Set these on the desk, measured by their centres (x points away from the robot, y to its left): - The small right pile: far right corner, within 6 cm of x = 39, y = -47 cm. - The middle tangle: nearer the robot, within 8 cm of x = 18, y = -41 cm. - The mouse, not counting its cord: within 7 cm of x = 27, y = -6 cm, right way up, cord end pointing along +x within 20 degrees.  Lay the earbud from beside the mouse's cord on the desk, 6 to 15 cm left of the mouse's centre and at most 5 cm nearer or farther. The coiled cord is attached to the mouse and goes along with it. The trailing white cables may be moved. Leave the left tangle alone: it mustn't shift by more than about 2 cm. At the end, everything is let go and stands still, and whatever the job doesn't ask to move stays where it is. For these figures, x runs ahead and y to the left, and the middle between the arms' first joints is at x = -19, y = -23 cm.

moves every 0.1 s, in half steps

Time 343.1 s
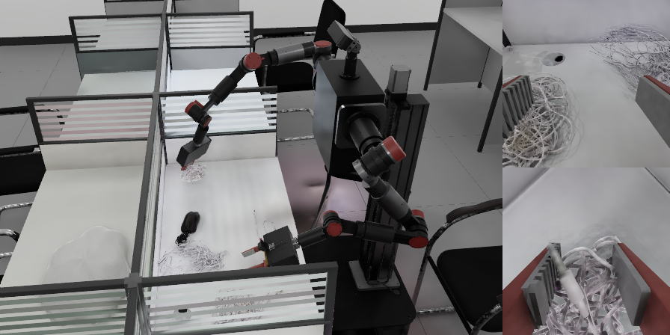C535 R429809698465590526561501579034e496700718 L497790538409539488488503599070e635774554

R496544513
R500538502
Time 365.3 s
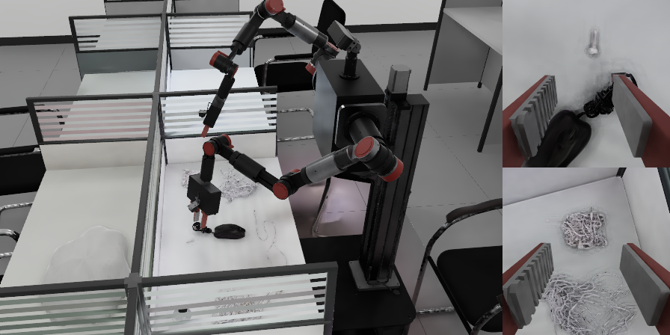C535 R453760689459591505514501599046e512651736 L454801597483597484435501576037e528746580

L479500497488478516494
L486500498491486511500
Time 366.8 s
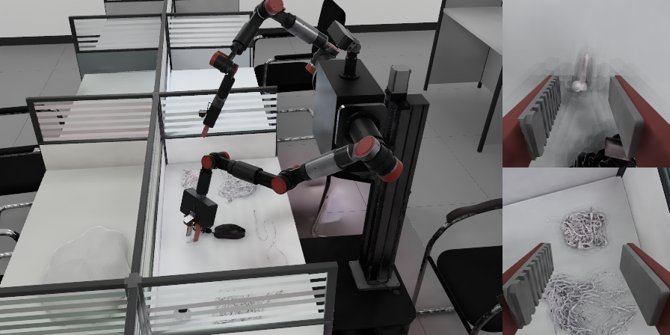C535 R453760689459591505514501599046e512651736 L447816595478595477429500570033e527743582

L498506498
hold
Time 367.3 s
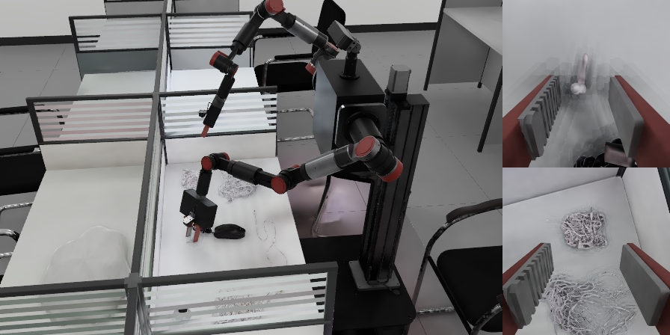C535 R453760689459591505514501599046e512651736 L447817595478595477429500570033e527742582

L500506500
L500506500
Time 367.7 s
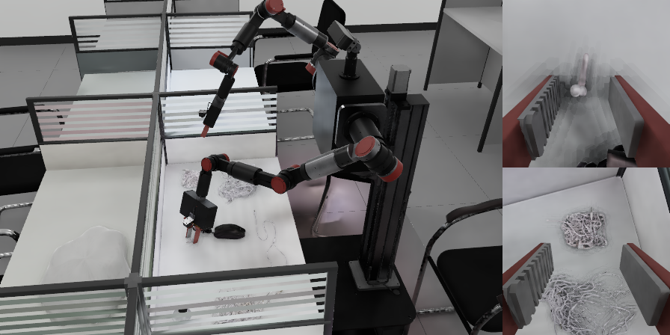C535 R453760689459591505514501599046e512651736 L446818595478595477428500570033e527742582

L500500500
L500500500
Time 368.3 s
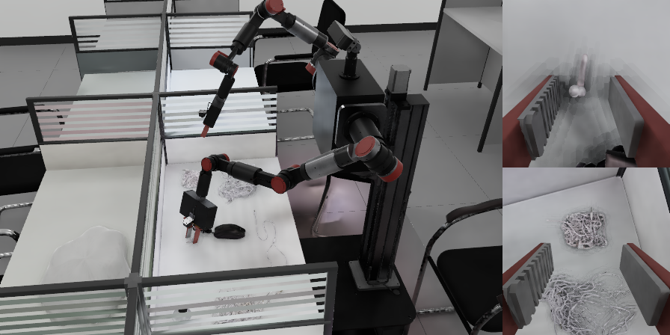C535 R453760689459591505514501599046e512651736 L446818595477595477429500570033e527742582

L500498500500500500468
L500500500500500500468
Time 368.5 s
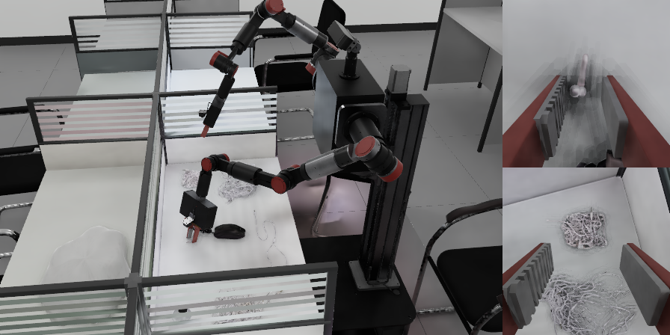C535 R453760689459591505514501599046e512651736 L446818595477595477429500570017e527742582

L500500500500500500477
L500500500500500500490
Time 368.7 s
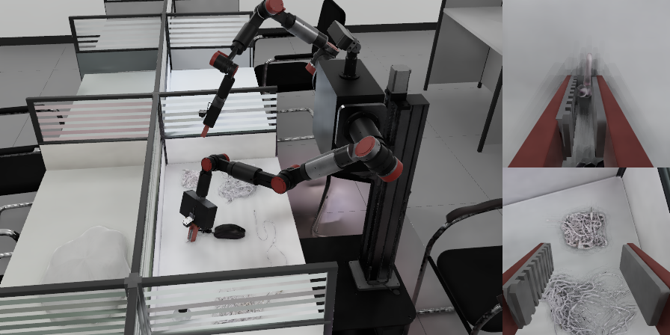C535 R453760689459591505514501599046e512651736 L446818595477595477429500570009e527742582

L500500500500500500492
L500500500500500500492
L500500500500500500492
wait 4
L500482500
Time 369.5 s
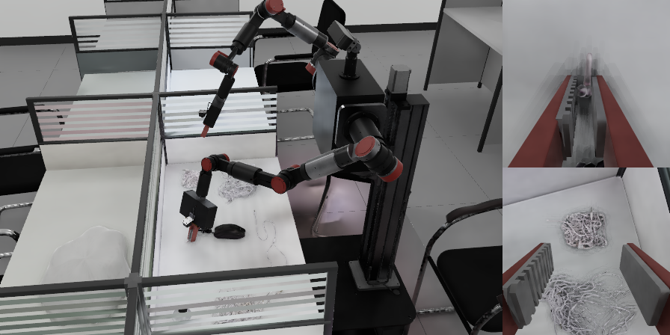C535 R453760689459591505514501599046e512651736 L447817595478595477428500570009e527742582

L500466500
L502448500
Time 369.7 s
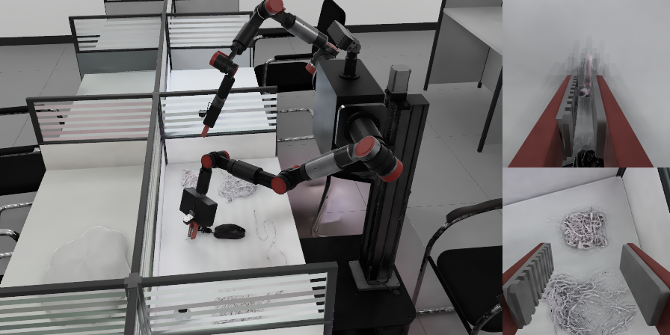C535 R453760689459591505514501599046e512651736 L447815595478595477428500570009e527743582

L506432497
L546452484500502500492
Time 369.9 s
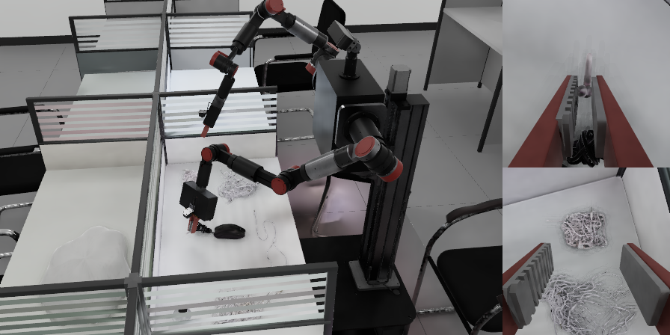C535 R453760689459591505514501599046e512651736 L448806595477595478429499570009e529745580

L584476468500504500492
L609504459500504498492
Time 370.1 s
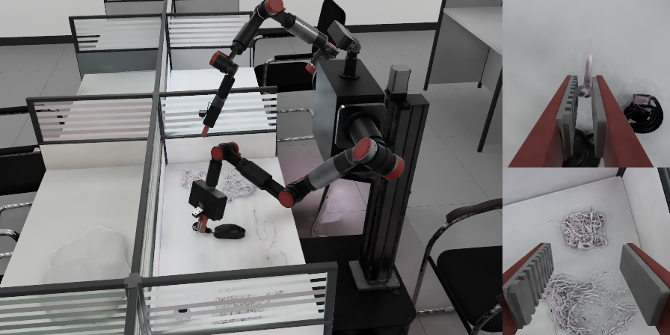C535 R453760689459591505514501599046e512651736 L458804591477595478430499571009e535756577

L612508460500504498492
L612506460500506498492
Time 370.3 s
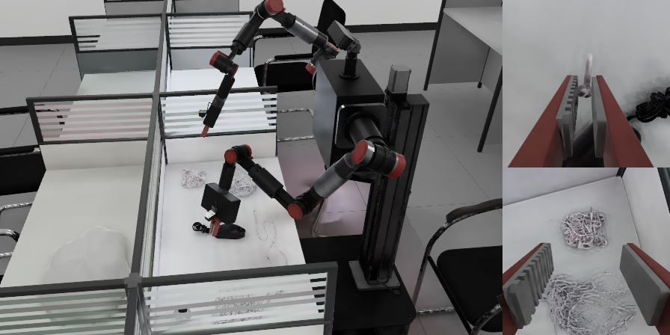C535 R453760689459591505514501599046e512651736 L470804587477595479431499573009e543765574

L612510460
L583526470500502500492
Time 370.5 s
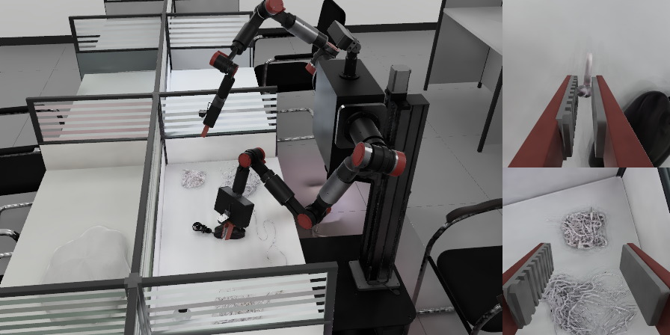C535 R453760689459591505514501599046e512651736 L481805583476595479432499573009e551771570

L556546480
L525548491
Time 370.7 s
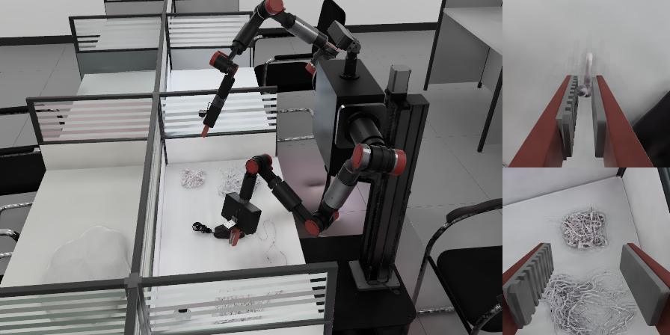C535 R453760689459591505514501599046e512651736 L485811581477595479433500574009e556775568

L508548497
L502534500
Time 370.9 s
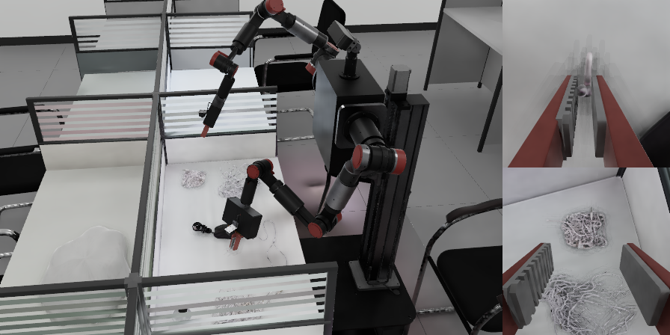C535 R453760689459591505514501599046e512651736 L486815581477595479433500574009e558776567

L500524500
L500512500
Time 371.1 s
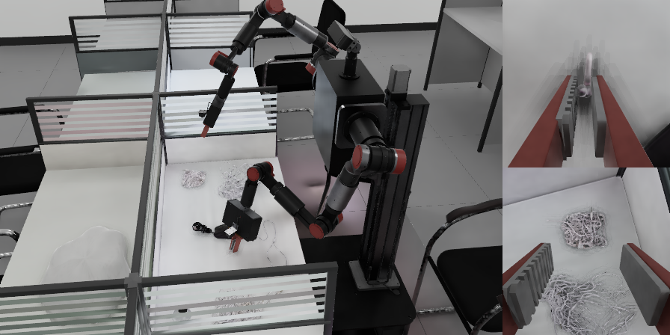C535 R453760689459591505514501599046e512651736 L486817581476595479433500574009e559776567

hold
hold
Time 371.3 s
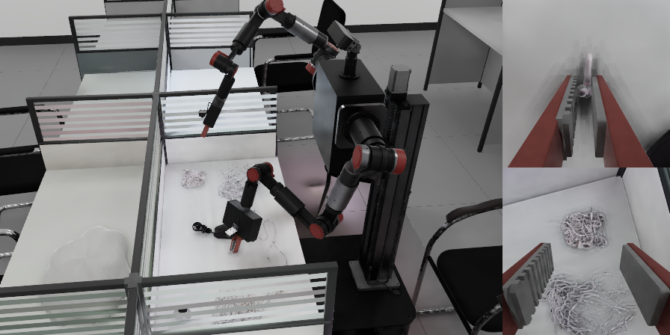C535 R453760689459591505514501599046e512651736 L486818581477595479433500574009e559777567

hold
L500500498500502500520
L500500500500502500520
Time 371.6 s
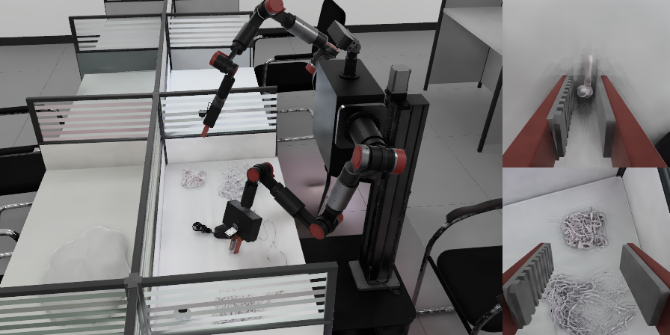C535 R453760689459591505514501599046e512651736 L486817581477595479433500574015e559777566

L500500500500500500513
hold
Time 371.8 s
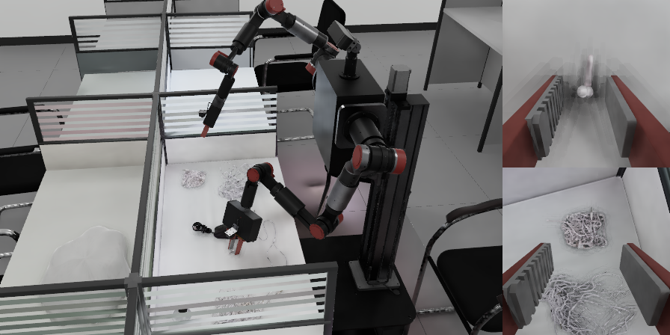C535 R453760689459591505514501599046e512651736 L486817580476595479433500574028e559777566

hold
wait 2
L500478500
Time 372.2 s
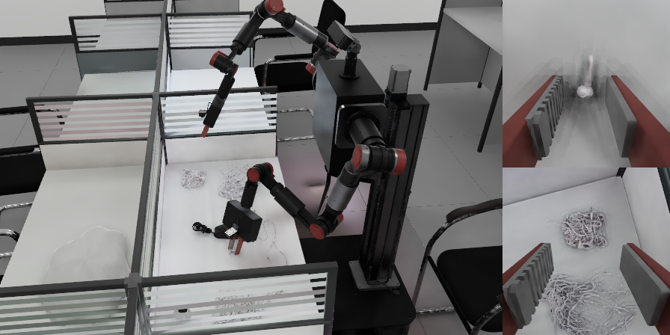C535 R453760689459591505514501599046e512651736 L486817580476595479433500574028e559777566

L500454500
L505430503500504500500
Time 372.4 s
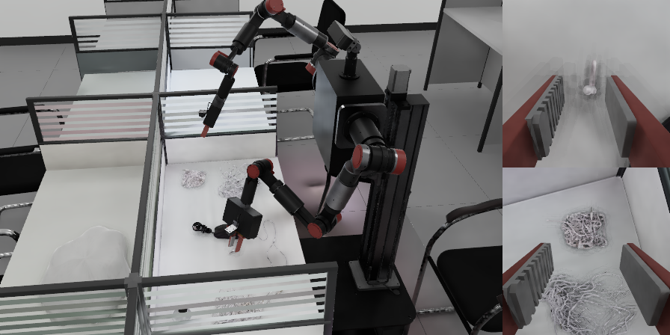C535 R453760689459591505514501599046e512651736 L486813580477595478433501574028e558776566

L509414505500506500500
L524412511500516502521
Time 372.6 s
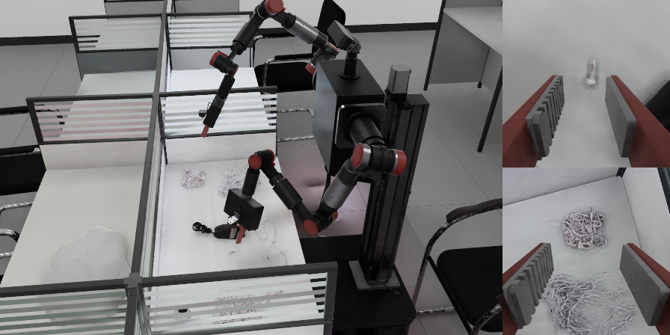C535 R453760689459591505514501599046e512651736 L488801580475595479436501577032e554774568

L535416519498528502521
L537426519498530502527
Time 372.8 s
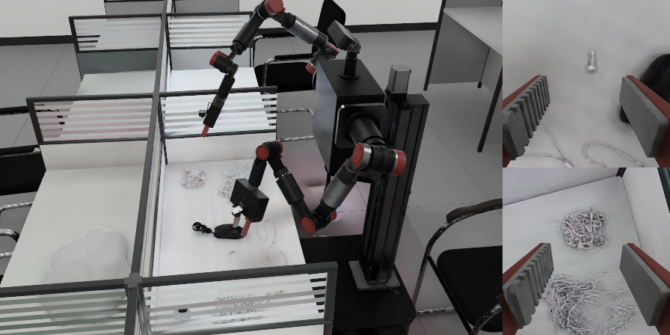C535 R453760689459591505514501599046e512651736 L492793582473594481445501584053e552772569

L537430519500528502516
L528448514500522502513
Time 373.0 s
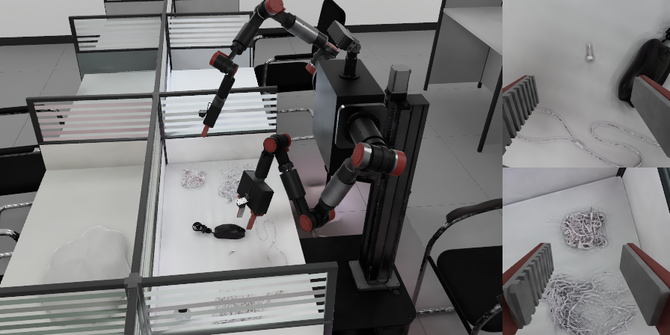C535 R453760689459591505514501599046e512651736 L496786584470594484454500589065e550771570

L517464510500514502506e495492521
L509482505500506500500e500496518
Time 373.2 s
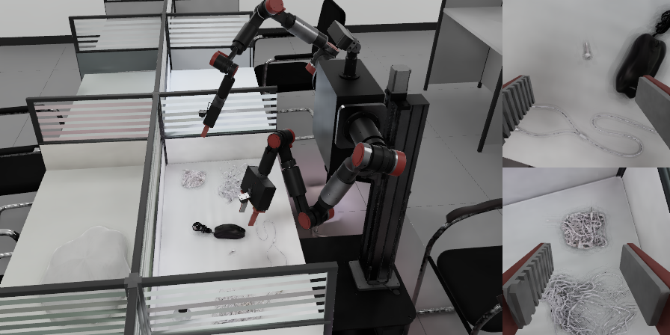C535 R453760689459591505514501599046e512651736 L497783586469594486458500591070e550771571

L502496502
hold
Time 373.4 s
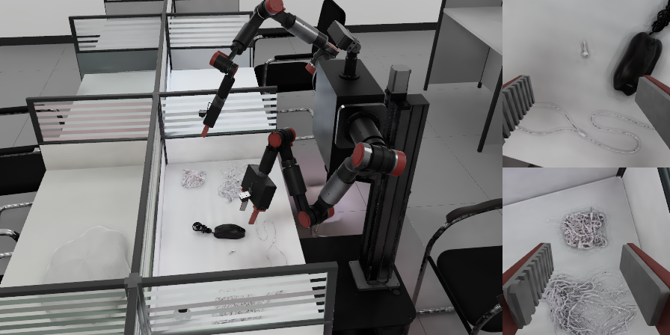C535 R453760689459591505514501599046e512651736 L497782586469594486458500591070e550770572

hold
hold
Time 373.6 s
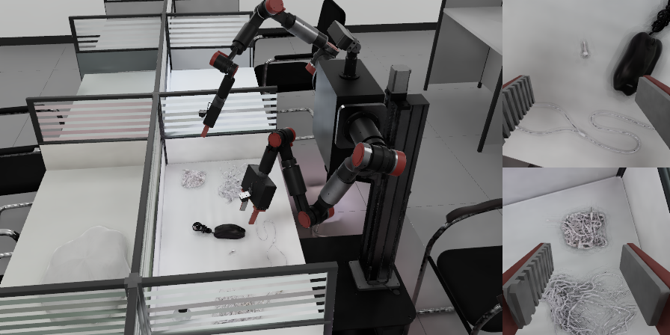C535 R453760689459591505514501599046e512651736 L497782586469594486458500591070e550770572

hold
hold
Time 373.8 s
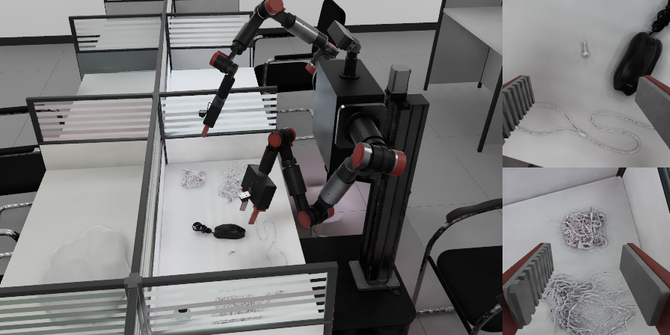C535 R453760689459591505514501599046e512651736 L497782586469594486458500591070e550770572

hold
hold
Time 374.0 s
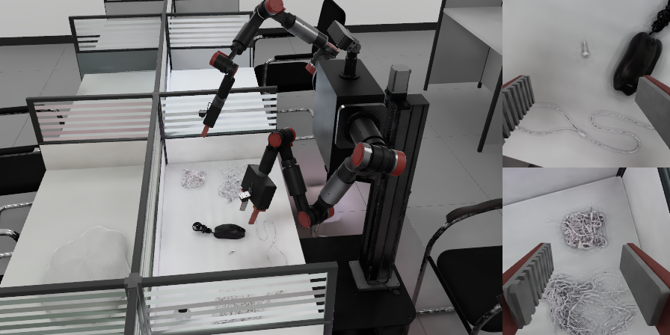C535 R453760689459591505514501599046e512651736 L497782586469594486458500591070e550770572

hold
hold
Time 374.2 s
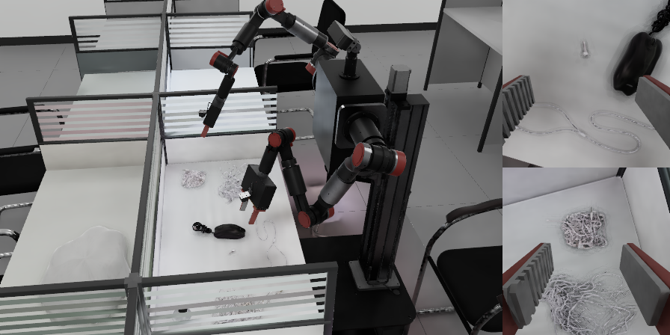C535 R453760689459591505514501599046e512651736 L497782586469594486458500591070e550770572

hold
hold
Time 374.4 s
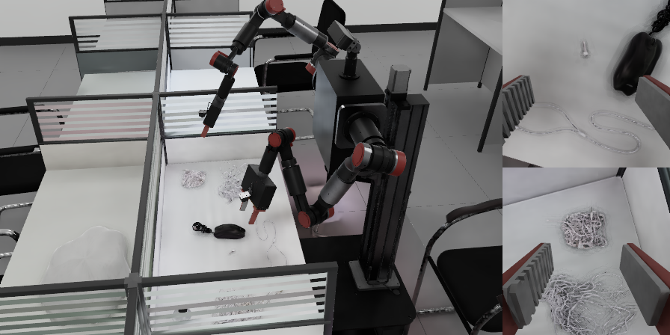C535 R453760689459591505514501599046e512651736 L497782586469594486458500591070e550770572

done
